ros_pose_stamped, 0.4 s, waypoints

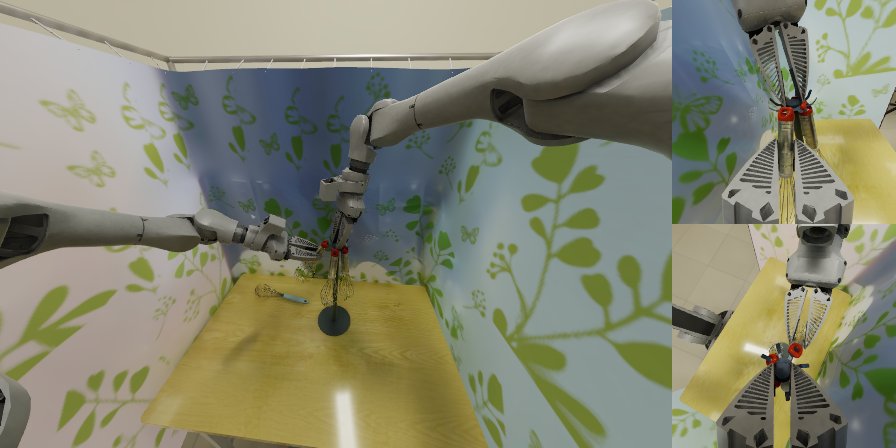R 556 17 412, -7 23 -97, 92 38 2, 26. L 569 86 356, 21 -87 -45, -97 -13 -21, 25. Base. Camera 48 23 776, 87 0 -50, 0 -100 0
right_pose: {position: {x: 0.5558, y: 0.0168, z: 0.4117}, orientation: {x: -0.550, y: -0.826, z: -0.075, w: 0.093}}
right_gripper: {position: 0.0255}
left_pose: {position: {x: 0.5692, y: 0.0855, z: 0.3558}, orientation: {x: 0.603, y: -0.602, z: 0.447, w: 0.272}}
left_gripper: {position: 0.0249}
base: {forward: 0.0000, left: 0.0000, turn_left: 0.000}

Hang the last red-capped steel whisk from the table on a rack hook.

right_pose: {position: {x: 0.5556, y: 0.0169, z: 0.4117}, orientation: {x: -0.550, y: -0.827, z: -0.075, w: 0.094}}
right_gripper: {position: 0.0204}
left_pose: {position: {x: 0.5690, y: 0.0833, z: 0.3539}, orientation: {x: 0.596, y: -0.591, z: 0.460, w: 0.290}}
left_gripper: {position: 0.0151}
base: {forward: 0.0000, left: 0.0001, turn_left: 0.000}
